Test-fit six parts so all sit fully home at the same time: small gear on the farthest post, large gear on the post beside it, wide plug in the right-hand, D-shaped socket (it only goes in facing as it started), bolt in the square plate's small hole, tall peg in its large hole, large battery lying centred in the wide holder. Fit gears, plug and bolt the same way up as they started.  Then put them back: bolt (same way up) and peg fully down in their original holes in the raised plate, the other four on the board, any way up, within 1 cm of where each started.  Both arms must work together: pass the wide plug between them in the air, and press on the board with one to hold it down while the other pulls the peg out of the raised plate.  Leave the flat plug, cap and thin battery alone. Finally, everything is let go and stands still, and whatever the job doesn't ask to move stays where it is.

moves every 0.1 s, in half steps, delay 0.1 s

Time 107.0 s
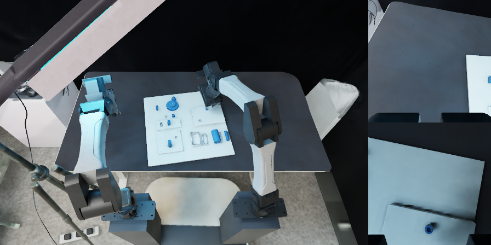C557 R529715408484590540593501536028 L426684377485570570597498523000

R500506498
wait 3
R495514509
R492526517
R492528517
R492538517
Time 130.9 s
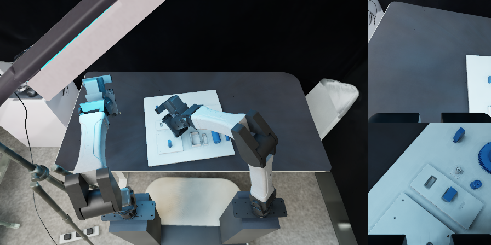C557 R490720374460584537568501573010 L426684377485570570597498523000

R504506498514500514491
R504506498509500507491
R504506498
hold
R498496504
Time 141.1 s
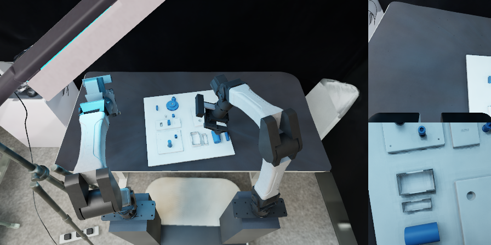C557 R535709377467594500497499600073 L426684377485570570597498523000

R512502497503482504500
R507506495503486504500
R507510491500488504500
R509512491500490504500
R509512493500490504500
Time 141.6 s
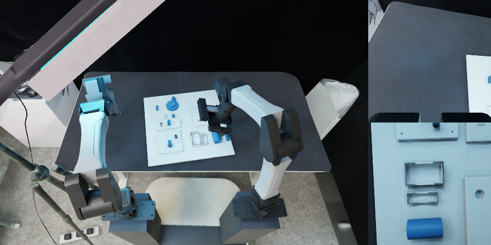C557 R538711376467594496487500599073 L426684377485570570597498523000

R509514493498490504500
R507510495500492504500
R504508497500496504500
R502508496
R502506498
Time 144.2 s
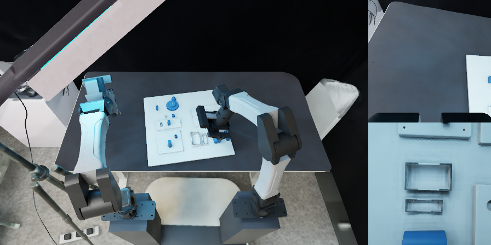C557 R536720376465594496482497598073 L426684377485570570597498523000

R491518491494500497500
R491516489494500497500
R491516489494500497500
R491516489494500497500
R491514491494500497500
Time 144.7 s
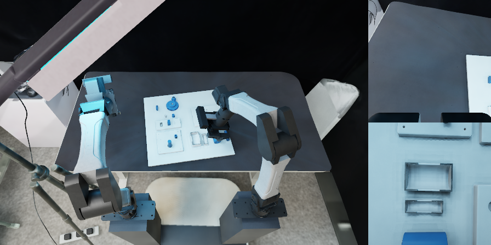C557 R536721376465594496482498598073 L426684377485570570597498523000

R495512493494500497500
R498506496
hold
hold
hold
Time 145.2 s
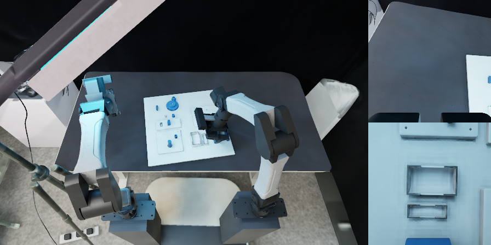C557 R535723375466594493482500598073 L426684377485570570597498523000

hold
hold
R500498504
R500498504
R500498504500500500460
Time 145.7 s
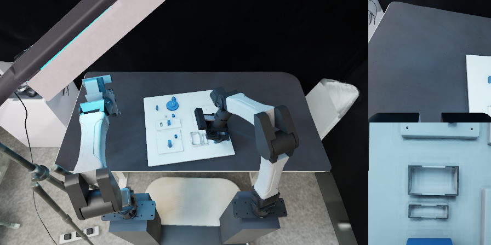C557 R535723374466594493482501598073 L426684377485570570597498523000

R502500502500500500460
R500494502504500502460
R502486502506500503460
R499478506508500503460
R497468510510500503460
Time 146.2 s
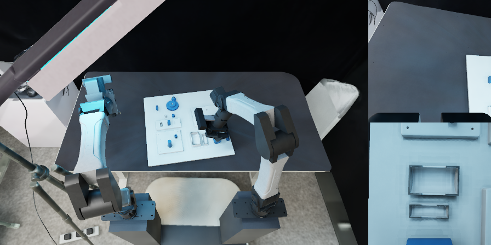C557 R535723374466594493482501598055 L426684377485570570597498523000

R490452517509500505490
R481434526511500505490
R452428526509502507490
R429432518503502506490
R439452507
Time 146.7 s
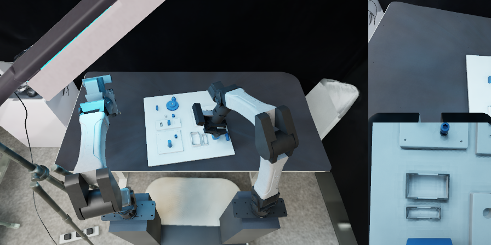C557 R531715376466594493481500598055 L426684377485570570597498523000

R438478497492504503490
R441496489486506500490
R437500486484506500490
R455496491490506501490
R463496493492506501490
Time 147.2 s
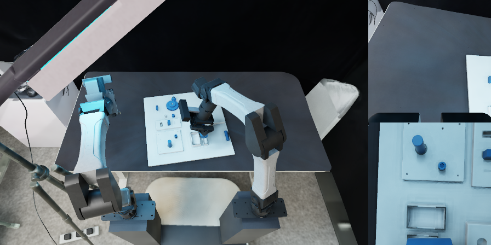C557 R520712375467594488480505598055 L426684377485570570597498523000

R468498494492506501490
R467504492490504501490
R471504492492504501490
R476502495494504503490
R484502496496504503490
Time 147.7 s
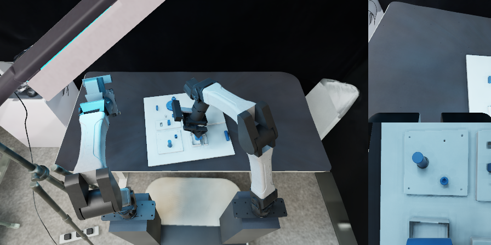C557 R513713373468593483483512598055 L426684377485570570597498523000

R490506497496502503490
R493510495494502501490
R495514493494502501490
R493512495
R495506493
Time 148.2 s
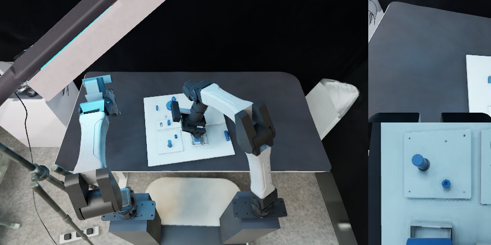C557 R512715372469593481484514598055 L426684377485570570597498523000

R495504495
R497504496
R497504496
R497504496
R498504496
R500504496
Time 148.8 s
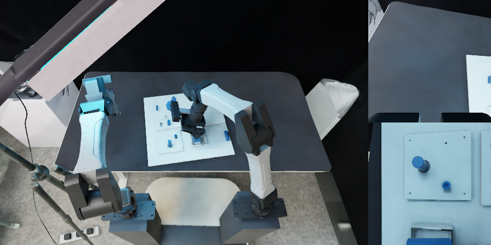C557 R512715372468593481484515598055 L426684377485570570597498523000

R502504496
R502504498
hold
hold
hold
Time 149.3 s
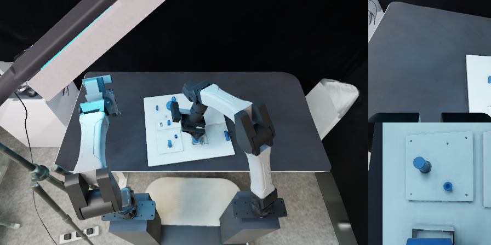C557 R512716371467592480484516597055 L426684377485570570597498523000

hold
R500504500
R500508500
R502510500
R502512500
R502510500
R502508500
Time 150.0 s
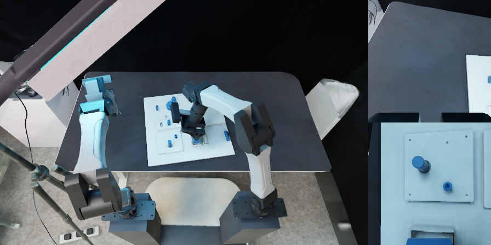C557 R512717371467592480484515598055 L426684377485570570597498523000

R501506506
R500504514
R498502518
R495496524
R495492522
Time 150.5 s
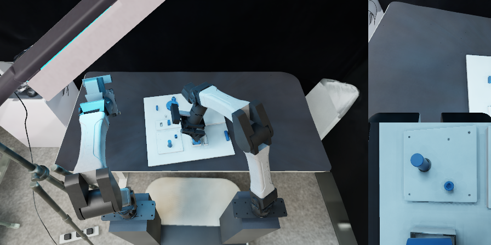C557 R512719371468592478484518597055 L426684377485570570597498523000

R498492516
R498490514
R498490514
R501496506502500500490
R504502500
R507504493504498500490
R510504483508498501490
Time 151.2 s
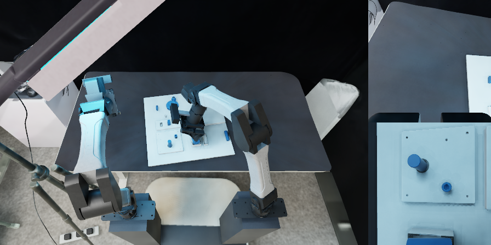C557 R511721372469592479484517597055 L426684377485570570597498523000

R510498481512498501490
R510494481514498502490
R508498487512498499490
R505500493510500497490
R507502493507500495490
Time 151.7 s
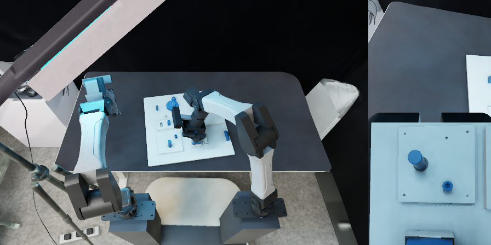C557 R512722372465593487483508598055 L426684377485570570597498523000

R507502493506500497490
R507508495506500497490
R504506498508502497490
R502504504508502497490
R501502506508502497490
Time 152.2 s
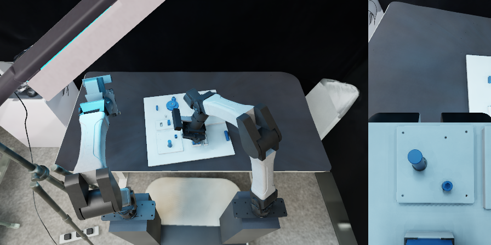C557 R512723372464593491484503599055 L426684377485570570597498523000

R501502506506500497490
R503502504506498497490
R502502504504498497490
R502502504504498497490
R501502506504498497490
R502502504
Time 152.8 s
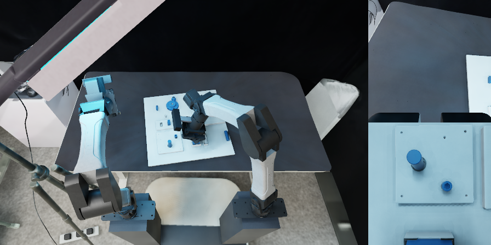C557 R512723371465593492485502599055 L426684377485570570597498523000

R502502504
R502502504
R502502504
hold
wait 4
R500500502500500500520
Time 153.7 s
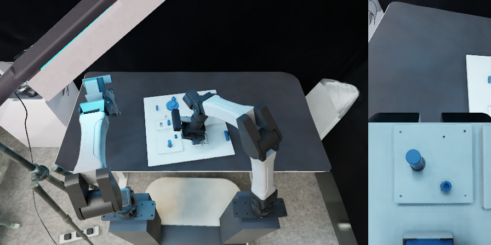C557 R512723372465594493485502599055 L426684377485570570597498523000

R500498502500500500520
R500498502500500500519
R500498496
R498488500500500502500
R494478503
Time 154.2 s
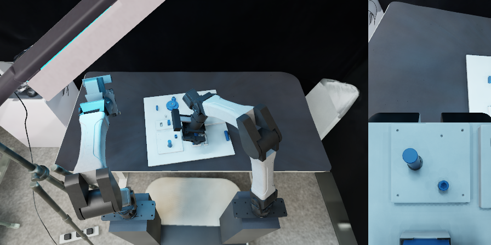C557 R512723373466594495484500599075 L426684377485570570597498523000

R491460507503500504500
R486442514505500507500
R481422522509500509500
R479408524511500511500
R484406518509500511500
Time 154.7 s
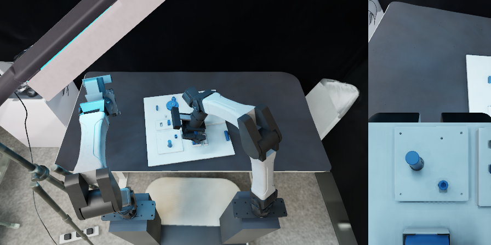C557 R512719373467594493484501599074 L426684377485570570597498523000

R488404513509500509500
R494422503505500507500
R498438496503502506500
R501452494503502506460
R498456498503502506460
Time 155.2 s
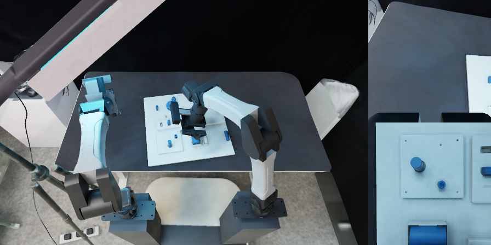C557 R512712372468594492484503599067 L426684377485570570597498523000

R481450492505514511475
R464444484507528513500
R445444475508542517509
R442452465504552517500
R449466458500558514500
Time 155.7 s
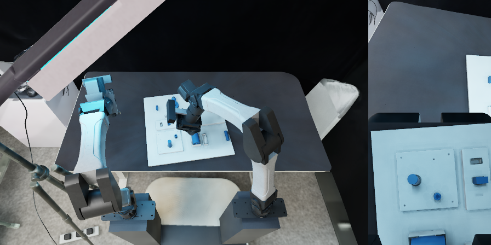C557 R505709371463593499494499600033 L426684377485570570597498523000

R453474458497562512500
R455478458497564512500
R454478462498564514500
R473476473497550512500
R481482478497548512500
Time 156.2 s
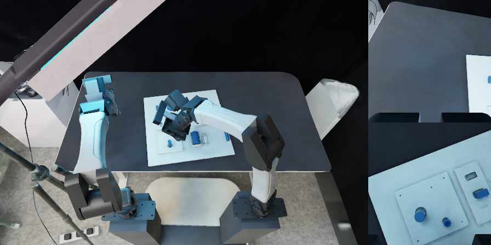C557 R493710364458590513525498597033 L426684377485570570597498523000

R482488486501544512500
R482490484501540510500
R486486482499532508500
R493484491499528510500
R497486496501526510500
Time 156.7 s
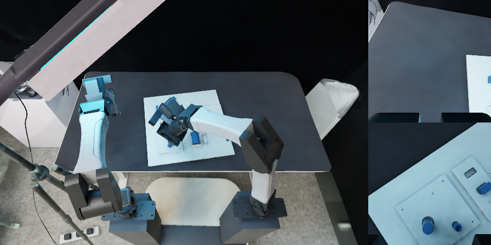C557 R489713361459589522545499589033 L426684377485570570597498523000

R498490496501522508500
R497488494501520508500
R495486493501520510500
R497488494501520510500
R499484494501516508500
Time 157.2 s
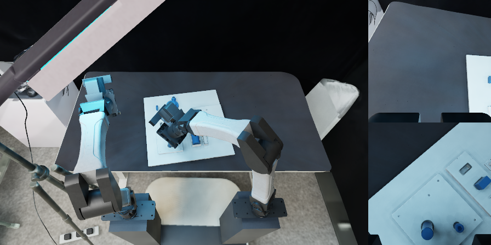C557 R488716361460588527554499584033 L426684377485570570597498523000

R497476496501510506500
R496470498501506508500
R494470497501504508500
R496470498501504508500
R496470498501504508500
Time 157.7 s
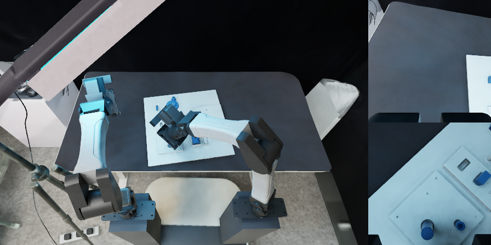C557 R489717360462588529559499581033 L426684377485570570597498523000

R496472498501502506500
R496482498
R498492498
hold
R496496500
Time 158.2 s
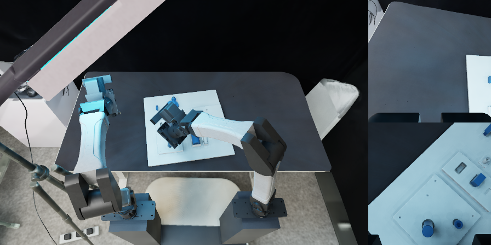C557 R489714360460587530560500580033 L426684377485570570597498523000

R496496502
R496496502
R496496502
R496496502
R496496503
R496496503
R498498502
R500500500
hold
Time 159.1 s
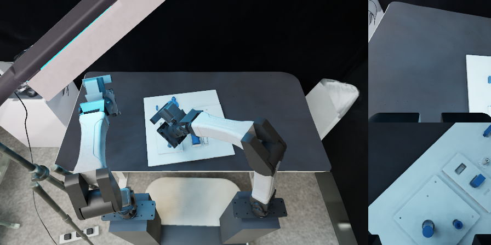C557 R488714360460586530560500580033 L426684377485570570597498523000

hold
R491514507
R484524512
R482526512
R485536510
R489542509
R487540508
R491534505
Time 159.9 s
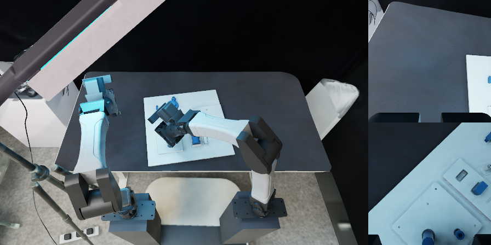C557 R485716362458585531560500580033 L426684377485570570597498523000

R491530505
R491532507
R491534507
R493534505
R494532503
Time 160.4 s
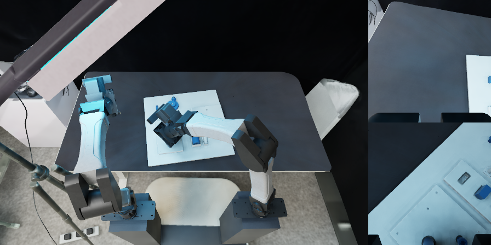C557 R484719363458585531560500580033 L426684377485570570597498523000

R496526503
R496524503
R498522502
R498522502
R498522502
R498522502
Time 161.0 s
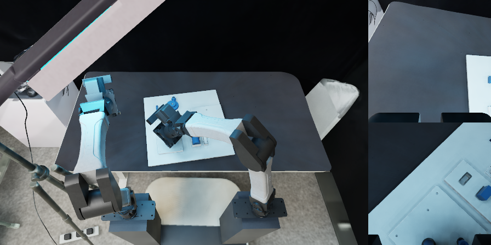C557 R483720364458586531560500580033 L426684377485570570597498523000

R500518500
R500510500
hold
hold
hold
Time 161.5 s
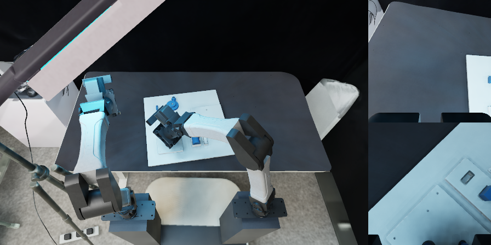C557 R483722364460586530560500580033 L426684377485570570597498523000

hold
R500500502500500500467
R502500502500500500467
R502494502502500502481
R502492502502500502487
R502488500502502502487
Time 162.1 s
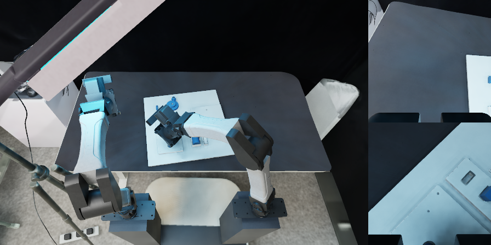C557 R483722364459586530560500580013 L426684377485570570597498523000

R504484500502502502487
R504480500503502504490
R504476500503500504490
R504474500503500504490
R504470500505500507490
R498450504507502509490
R493434509509502511490
R497436506507502509490
R502444502505500507490
R512430518509508509490
R522416531511514511490
R543420547511520511490
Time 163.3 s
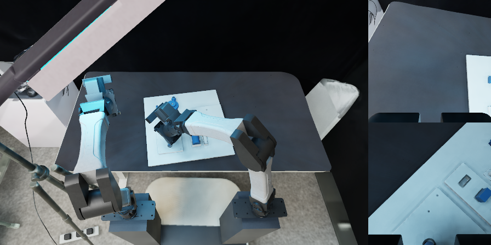C557 R483718364458586531560500580013 L426684377485570570597498523000

R565432562509526509490
R579452560505526505490
R581468560506526503490
R578476556507524505490
R578482552507522505490
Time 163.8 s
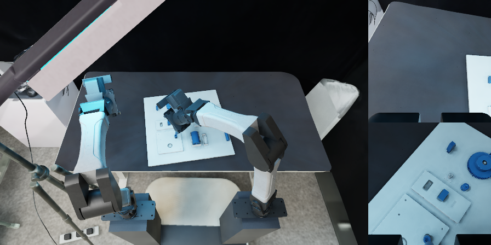C557 R491709373459583539569500573013 L426684377485570570597498523000

R583488550506522503490
R585494550504522502490
R579494548506520503490
R579502546506518503490
R576506539504518502490
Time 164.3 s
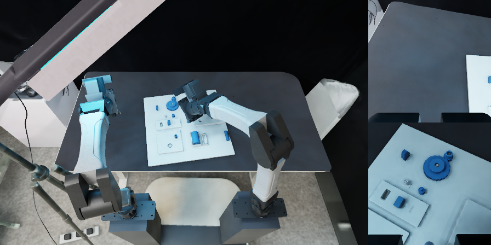C557 R505708388463579549580500560013 L426684377485570570597498523000

R571508533504516502490
R550506516502510500490
R540516505500508500490
R534524502500508500490
R538530503498508500490
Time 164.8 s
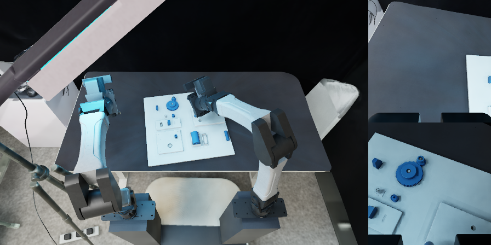C557 R513709395466576555585499553013 L426684377485570570597498523000

R538532501496510500490
R534530498496508500490
R529534493494506499490
R526538489492506497490
R524542489492506497490
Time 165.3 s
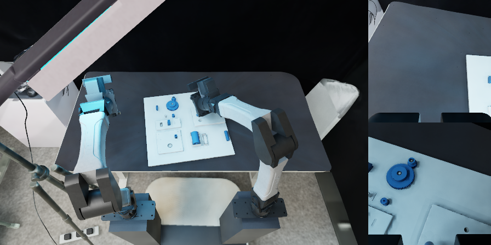C557 R516711398466574558586499550013 L426684377485570570597498523000

R524544489492508497490
R524542487492508497490
R524534485492506497490
R522528487492506497490
R522524488492506497490
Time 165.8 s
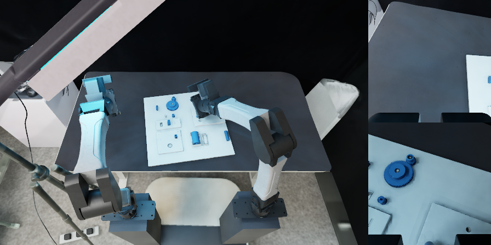C557 R516714398467574558587500550013 L426684377485570570597498523000

R522522488492506497490
R522522488494506497490
R522520488494506497490
R519518490494506497490
R515508496
R508504497
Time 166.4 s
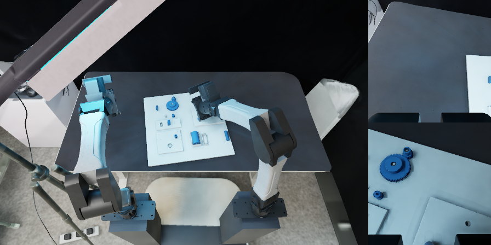C557 R517717396468576557587500549013 L426684377485570570597498523000

R506502497
hold
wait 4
R500506500
R500514498502500502490
R500514498
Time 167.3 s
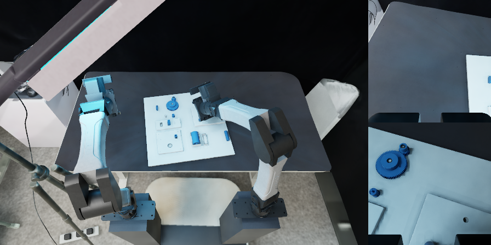C557 R518718396469576557588500547013 L426684377485570570597498523000

R500510498
hold
R496502500
R499498494
R501498490
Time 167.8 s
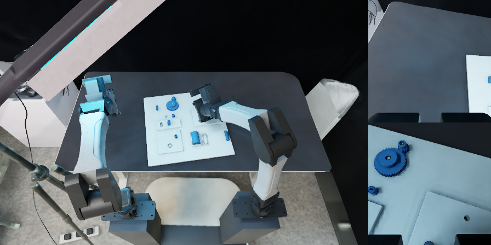C557 R519720395469576557588500547013 L426684377485570570597498523000

R501496490
R501496490
R501496490
R501496490
R501498490
R501498490
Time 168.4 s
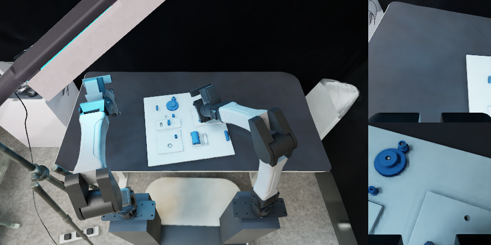C557 R519720395469575558588501547013 L426684377485570570597498523000

R501502490
R501506492498498500490
R501508494
R498508496
R498508498
R498508498
R493504505
R490500513
R488500517494498497490
